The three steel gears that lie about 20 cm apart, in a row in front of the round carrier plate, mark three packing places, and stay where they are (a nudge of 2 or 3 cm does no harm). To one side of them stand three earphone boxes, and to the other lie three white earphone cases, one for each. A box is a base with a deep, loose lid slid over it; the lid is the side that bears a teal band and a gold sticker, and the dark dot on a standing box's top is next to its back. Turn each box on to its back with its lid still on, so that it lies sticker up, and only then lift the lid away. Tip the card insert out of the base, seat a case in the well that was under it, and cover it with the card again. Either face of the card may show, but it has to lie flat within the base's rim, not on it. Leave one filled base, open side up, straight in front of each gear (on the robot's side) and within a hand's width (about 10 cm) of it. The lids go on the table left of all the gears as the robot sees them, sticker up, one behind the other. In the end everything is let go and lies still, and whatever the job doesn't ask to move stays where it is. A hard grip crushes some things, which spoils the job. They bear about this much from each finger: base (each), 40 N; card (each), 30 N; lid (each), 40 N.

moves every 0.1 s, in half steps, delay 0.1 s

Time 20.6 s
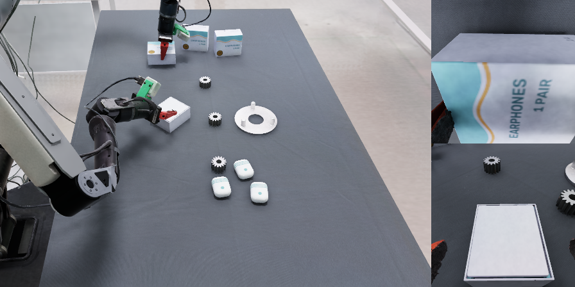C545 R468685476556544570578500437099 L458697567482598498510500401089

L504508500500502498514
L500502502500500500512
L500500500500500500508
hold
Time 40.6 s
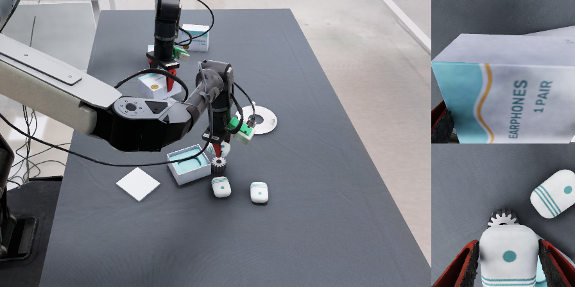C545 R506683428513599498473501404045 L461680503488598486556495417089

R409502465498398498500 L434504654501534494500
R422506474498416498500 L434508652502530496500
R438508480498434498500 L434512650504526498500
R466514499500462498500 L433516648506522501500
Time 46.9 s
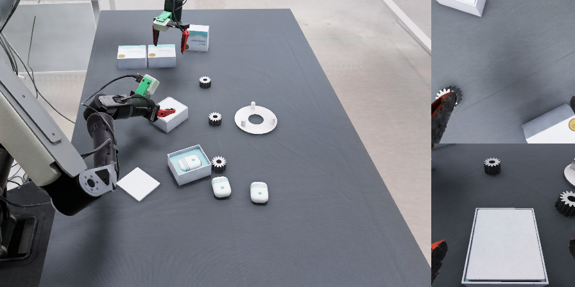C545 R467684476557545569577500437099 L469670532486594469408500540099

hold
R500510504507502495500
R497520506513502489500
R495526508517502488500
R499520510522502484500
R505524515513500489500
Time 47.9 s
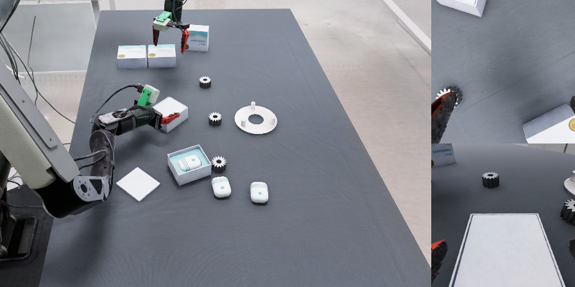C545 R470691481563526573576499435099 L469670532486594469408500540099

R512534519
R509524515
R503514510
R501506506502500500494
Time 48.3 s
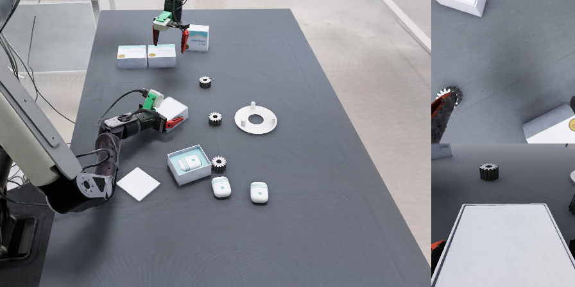C545 R472697484563526573576500435099 L469670532486594469408500540099

R502502502502500500494
R500500500500500500488
R500500500500500500488
R500500500500500500488
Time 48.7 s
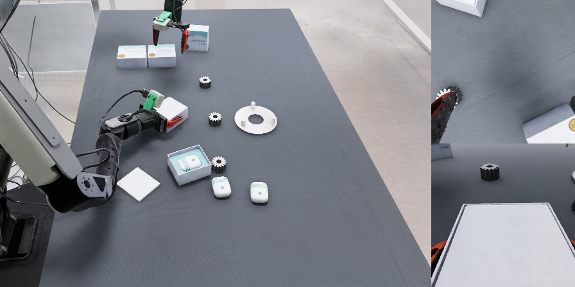C545 R472697484563526574576500435087 L469670532486594469408500540099

R500500500500500500490
R500500500500500500491
R500500500500500500494
R502484500500500498494
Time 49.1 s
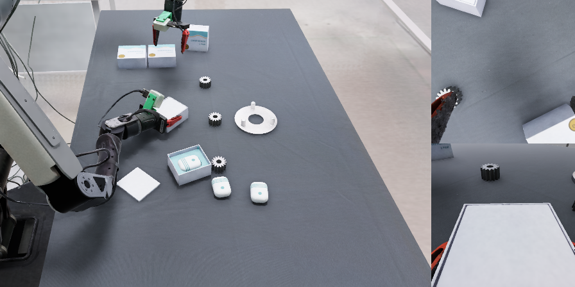C545 R472697484562526574576500435083 L469670532486594469408500540099

R502468500500498496504
R497456492507504513500
R494452481513510529500
R487450469520518556500
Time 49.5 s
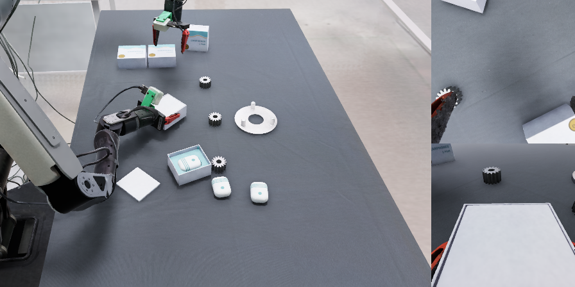C545 R470692483562530573573511433083 L469670532486594469408500540099

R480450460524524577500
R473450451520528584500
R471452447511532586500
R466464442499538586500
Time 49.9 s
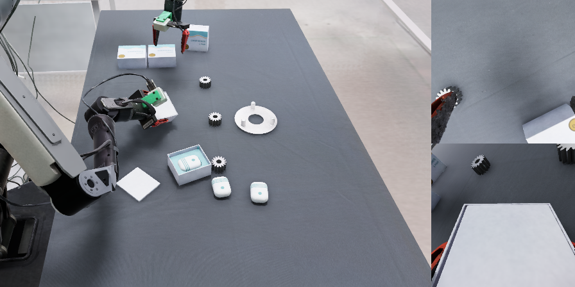C545 R464688476552553567541553426083 L469670532486594469408500540099

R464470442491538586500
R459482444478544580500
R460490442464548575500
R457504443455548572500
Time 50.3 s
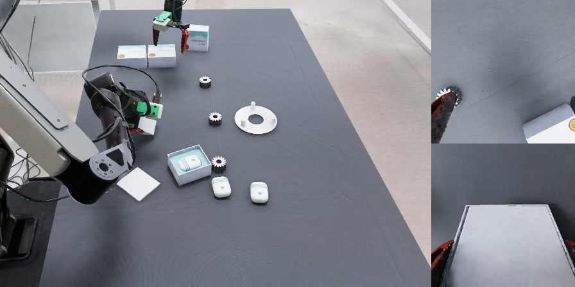C545 R453687462525586545476551417083 L469670532486594469408500540099

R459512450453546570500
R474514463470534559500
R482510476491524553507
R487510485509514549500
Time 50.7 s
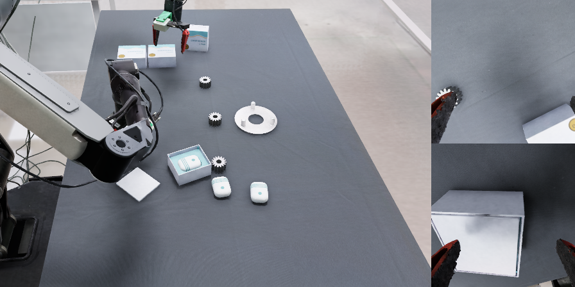C545 R441690453482596520438505422076 L469670532486594469408500540099

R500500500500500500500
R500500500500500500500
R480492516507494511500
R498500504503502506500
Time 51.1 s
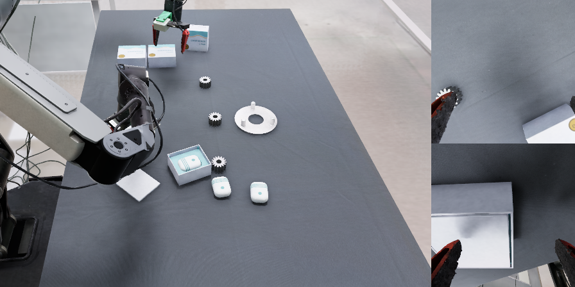C545 R440690454474594523438502422075 L469670532486594469408500540099

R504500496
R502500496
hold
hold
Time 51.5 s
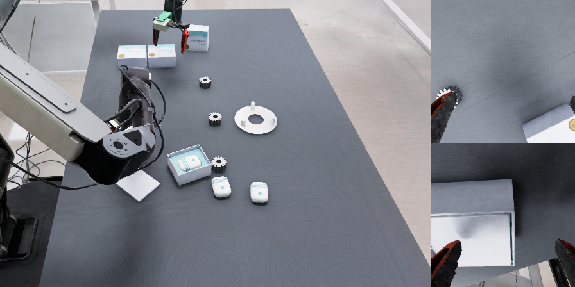C545 R441690453474594523437502422075 L469670532486594469408500540099

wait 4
R502484500
R504468500500502500500
R508464503504486498500
R512468503508470497500
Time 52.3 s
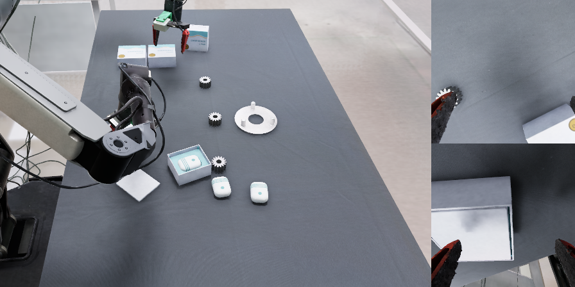C545 R441687453474594523440503420075 L469670532486594469408500540099

R514482503517444496500
R518492504523422494500
R520496504531412495525
R517494508537408496525
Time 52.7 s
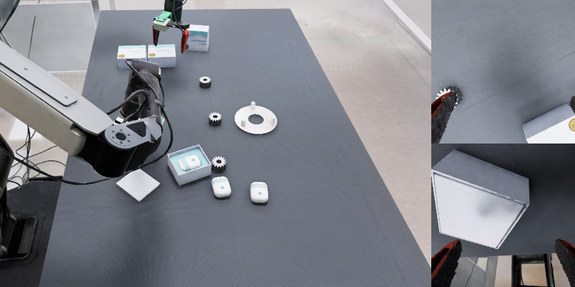C545 R443684453466592522481517403080 L469670532486594469408500540099

R517494508543408496515
R517494508547410497500
R517496508553414495500
R516496506557416496500
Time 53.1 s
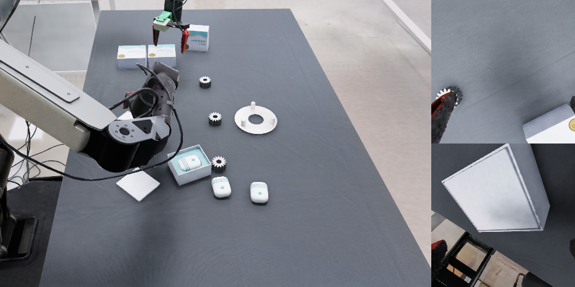C545 R446684453452584525553550431099 L469670532486594469408500540099

R516496506561420494500
R516496506565424493500
R516496506571428489500
R514496505576432488500
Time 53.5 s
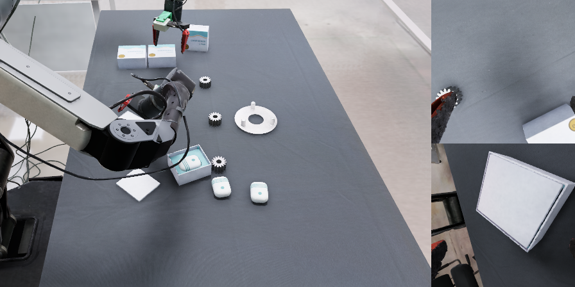C545 R449682454443576531578562493099 L469670532486594469408500540099

R514498503580438486500
R514498501582440482500
R512500501576450480500
R510500503572458481500
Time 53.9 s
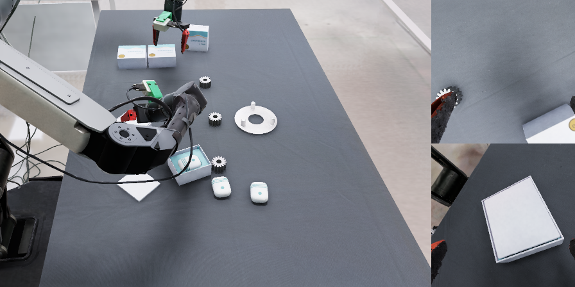C545 R452681455434562542571532563099 L469670532486594469408500540099

R499508506552472487500
R493518507531486493500
R487520511516492498500
R489520509
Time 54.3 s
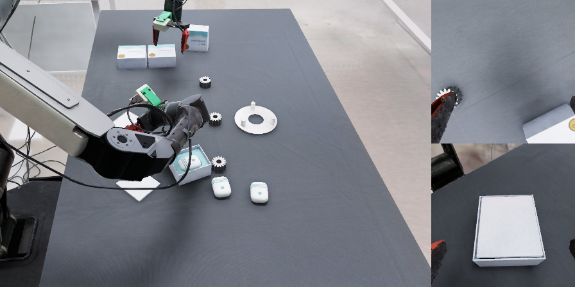C545 R452682456432554549559501581099 L469670532486594469408500540099

R493512507
R495504506
R498502504
hold
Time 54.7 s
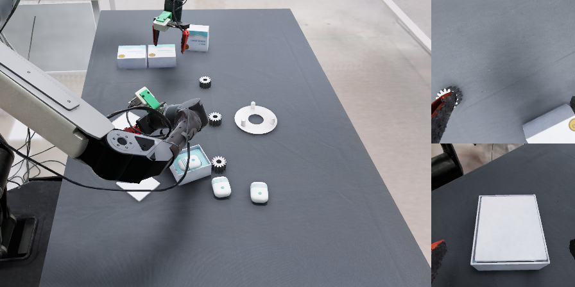C545 R451684457431553549558501581099 L469670532486594469408500540099

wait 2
R493504507507500511500
R489506511514498520500
R480522516508500517500
R472534521503500508500
R470538523
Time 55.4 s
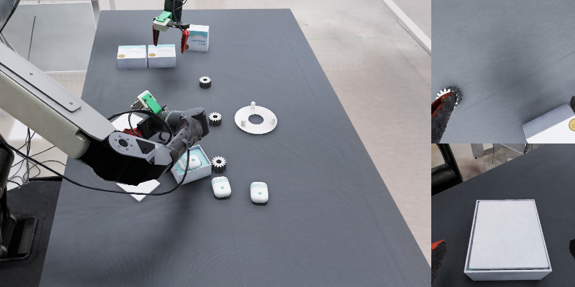C545 R449687459427544552558500581099 L469670532486594469408500540099

R472542519
R474544517
R474544517
R483532512500500500500
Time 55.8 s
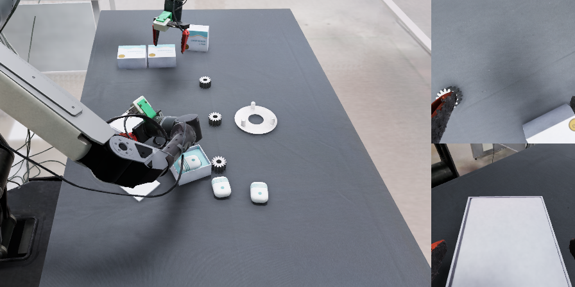C545 R444695463427544552558500581099 L469670532486594469408500540099

R489520507
R496508504500500500494
R500504502500500500494
R498502500500500500488
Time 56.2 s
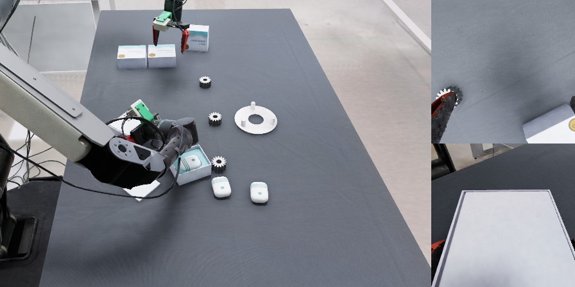C545 R443698464427544552558500581094 L469670532486594469408500540099

R498502500500500500488
R500500500500500500488
R500500500500500500489
R500500500500500500491
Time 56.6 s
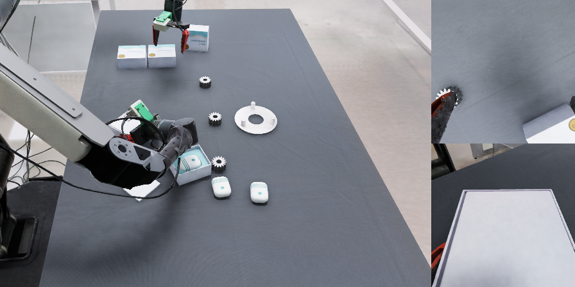C545 R443698464427543552558500581083 L469670532486594469408500540099

R500500500500500500494
R502480500502498498494
R504462500504498496504
R502448500490502499500
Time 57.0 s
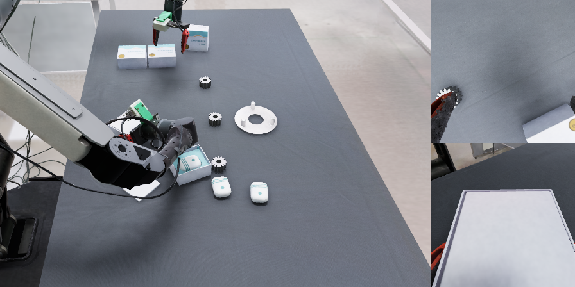C545 R442697464427544552558499582083 L469670532486594469408500540099

R506442497476506500500
R505450494450516501500
R505460492425526502500
R503462490418538498500
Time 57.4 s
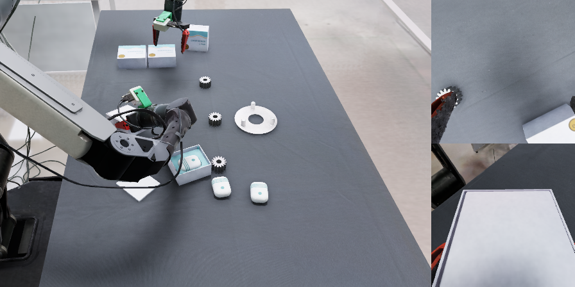C545 R442689463430555545565525571083 L469670532486594469408500540099

R501464490414548493500
R499464488423562488500
R501468486429572483500
R500472484443580486500
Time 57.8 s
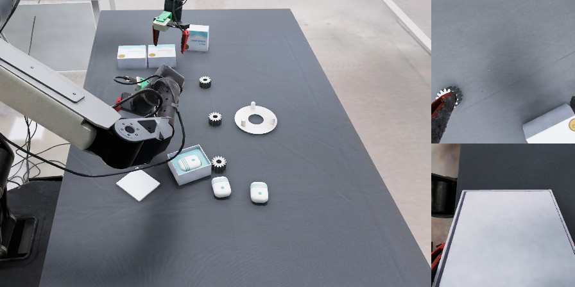C545 R442684461447580529585552511083 L469670532486594469408500540099

R504478480453584487500
R502492476456590500500
R498502476461594510500
R498510476464598516500
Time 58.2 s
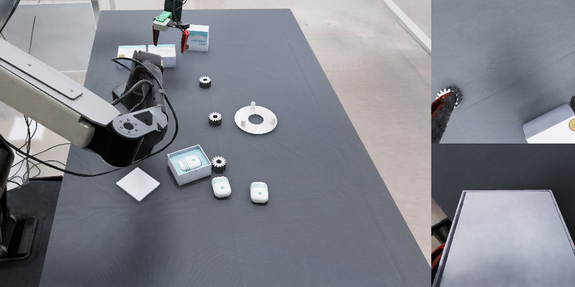C545 R443681458468592525562540432083 L469670532486594469408500540099

R494514475464598520500
R492518475464598522500
R492520479466598521500
R496520481468598519500
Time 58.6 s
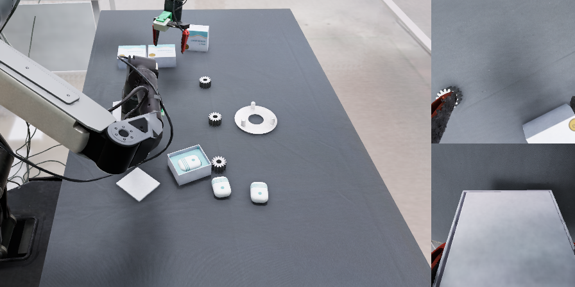C545 R442684455471593523501524403083 L469670532486594469408500540099

R498520482470596519500
R500518484483574526500
R499518488499552532500
R501516490514532542500
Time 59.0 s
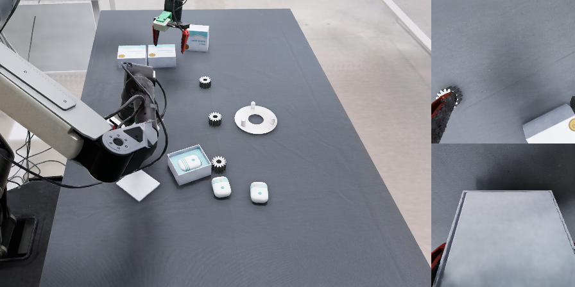C545 R442688453468591527441503420083 L469670532486594469408500540099

R499514488523514547500
R499508492524508541500
R496502496523504534500
R496500500514502520500
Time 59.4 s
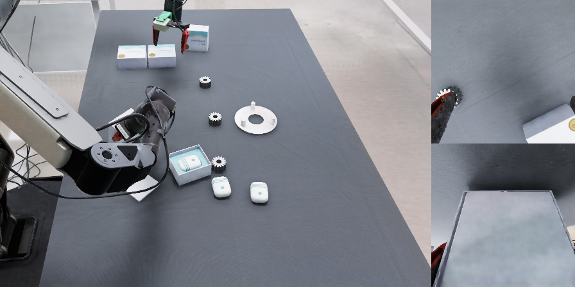C545 R441688452446572544438501422083 L469670532486594469408500540099

R500502498503504506500
hold
hold
hold
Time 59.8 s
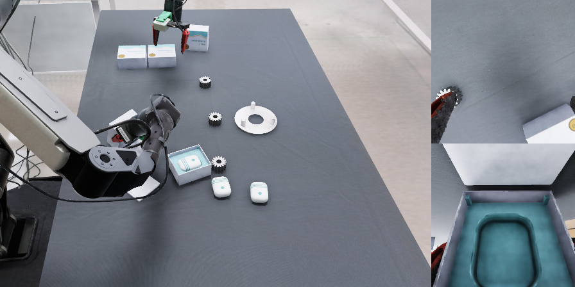C545 R441689452445570545436500423083 L469670532486594469408500540099

hold
R498484502
R496470504
R503470508506490484500
R513478513511480467500
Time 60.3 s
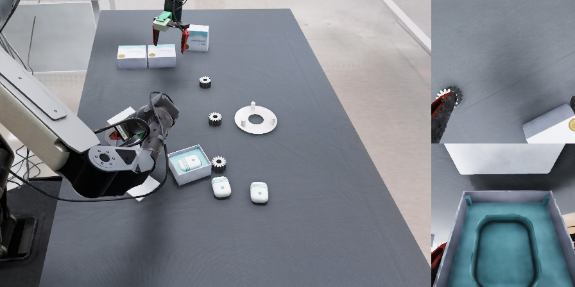C545 R440686453445570545437501422083 L469670532486594469408500540099

R526488521520468442500
R532494525526458424500
R537496530529454414500
R541500532529454412500
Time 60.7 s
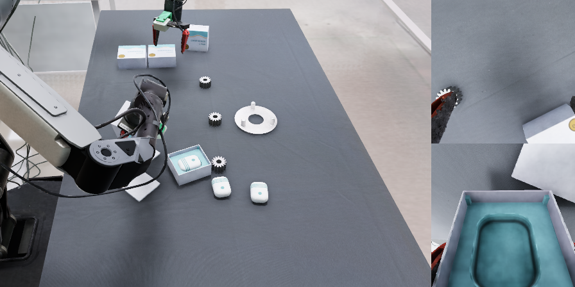C545 R447685457473584547472539413083 L469670532486594469408500540099

R545508535527456410500
R543514534527458410500
R540520538523462408500
R542526538517468407500
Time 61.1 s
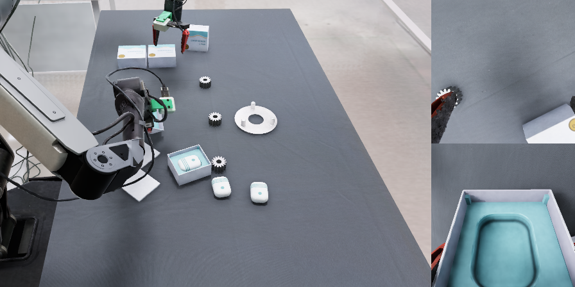C545 R458685464510581558526555420083 L469670532486594469408500540099

R542536542508472402500
R544544545502474402500
R532548539496482417500
R525546531493488433500
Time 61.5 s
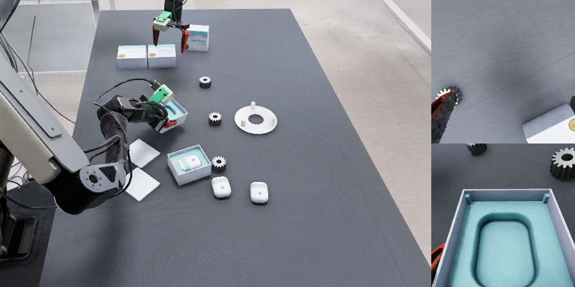C545 R471689471548556568571520433083 L469670532486594469408500540099

R512542519496492461500
R503542512500496484500
R502528504499500494500
R502518504
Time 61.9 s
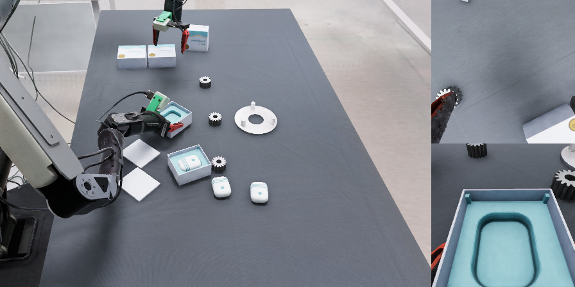C545 R474698473558545568577499436083 L469670532486594469408500540099

R499506506500500498517
R502504504500500498518
R502502502500500498512
hold
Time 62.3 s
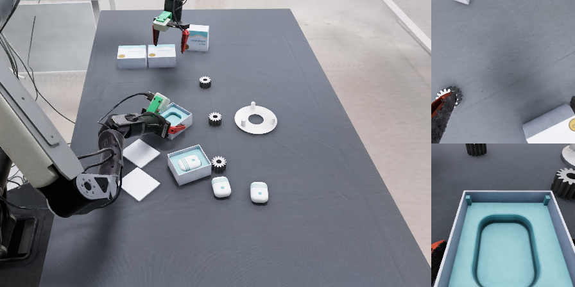C545 R474698474558544569577499436099 L469670532486594469408500540099

hold
hold
hold
hold
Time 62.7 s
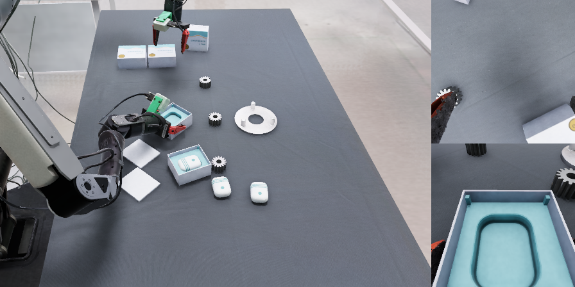C545 R474698474558543569577498436099 L469670532486594469408500540099

hold
R502482496
R503462492
R506434484500500496500
R519414474499500494500
R540412446475488485500
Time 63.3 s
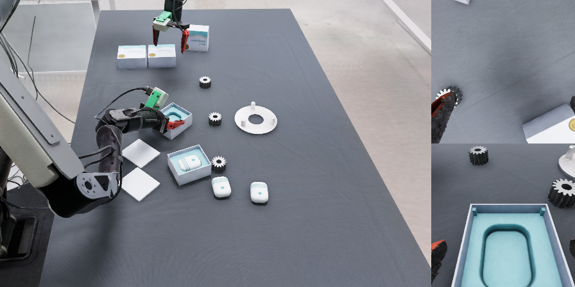C545 R473691474558543569577499436099 L469670532486594469408500540099

R562414422452478475500
R585418394437472471494
R592424383430468475494
R596444371429468485488
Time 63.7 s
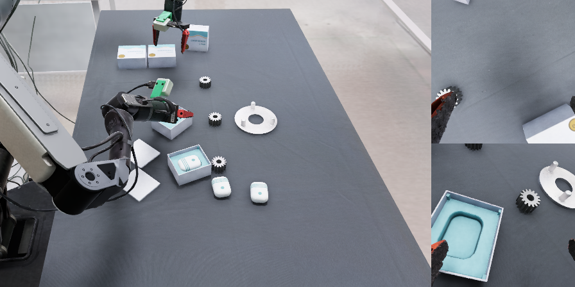C545 R481679460551560562586470459096 L469670532486594469408500540099

R598462367430472493488
R598478363439474506488
R594484367446476515490
R590496368461480526494
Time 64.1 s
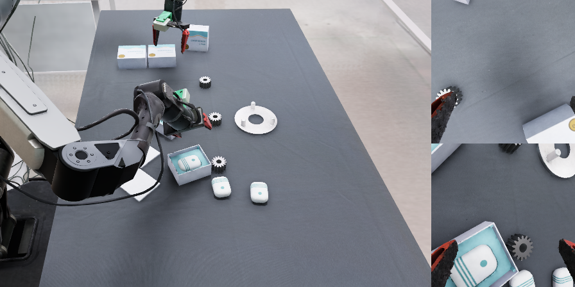C545 R495677435535585539592461501079 L469670532486594469408500540099

R581510376470484535500
R570528386490494543500
R558542405507500547500
R538542444513504533500
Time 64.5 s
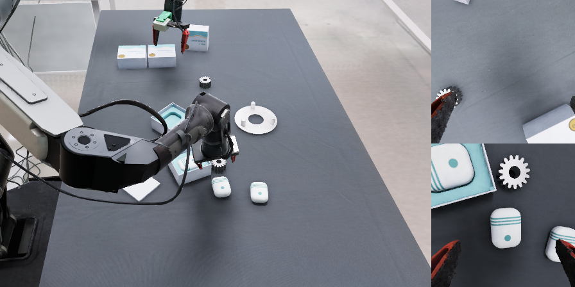C545 R509681410507596528598488518075 L469670532486594469408500540099

R519538476510504521500
R499532506507496511500
R499524512
R497512510
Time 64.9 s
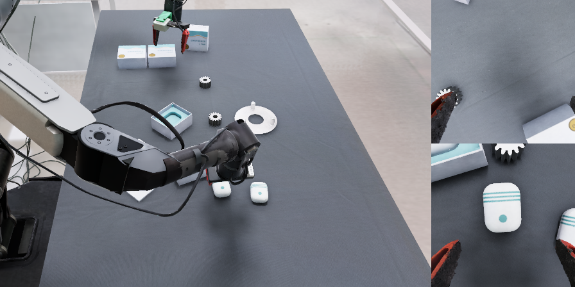C545 R513688404495594533599499516075 L469670532486594469408500540099

R497504506
hold
hold
R493504507502496502500
R488510515502490504500
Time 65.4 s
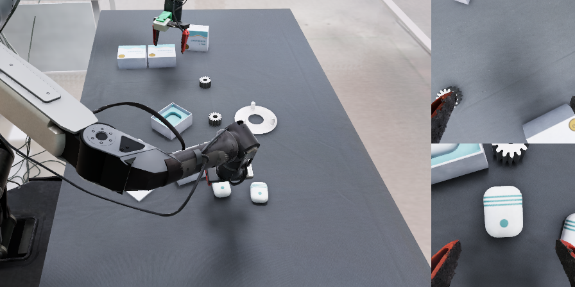C545 R513689405495594533599500517075 L469670532486594469408500540099

R490522521500492502500
R493530527
R493536525
R494538519
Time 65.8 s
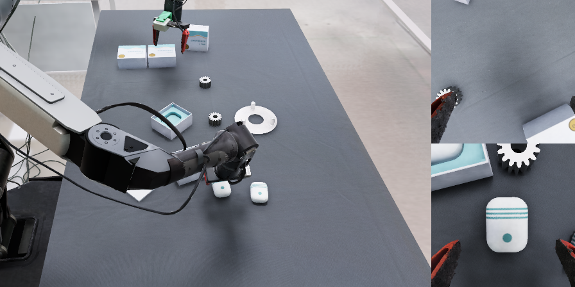C545 R512694409493594533598500521075 L469670532486594469408500540099

R494538516
R495538514
R497528512500498500494
R499518508500500500494
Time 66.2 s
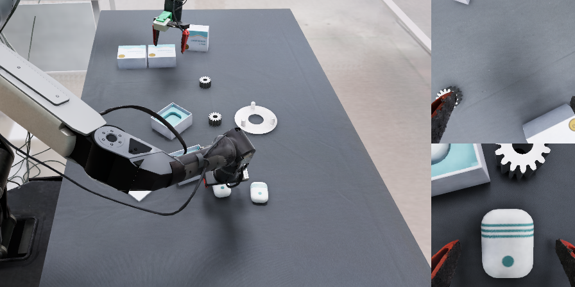C545 R511700411492594533598501521073 L469670532486594469408500540099

R500508504500500500488
R500504500500500500488
R500502500500500500488
R500500500500500500488
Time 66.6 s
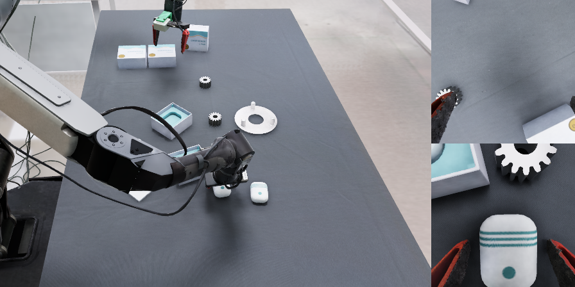C545 R511701412492594533598501520057 L469670532486594469408500540099

R500500500500500500488
R500500500500498500488
R500500500500500500489
R500500500500500500491
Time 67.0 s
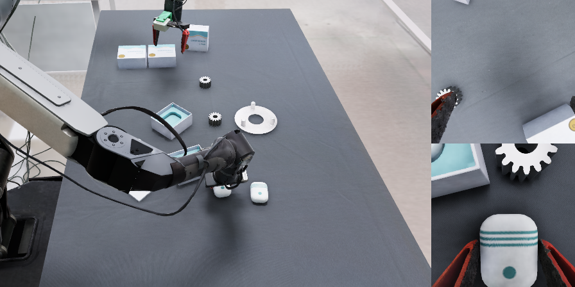C545 R511701412492594533598501521045 L469670532486594469408500540099

R500500500500500500494
R504480500500498498494
R506458499500498496504
R499426506
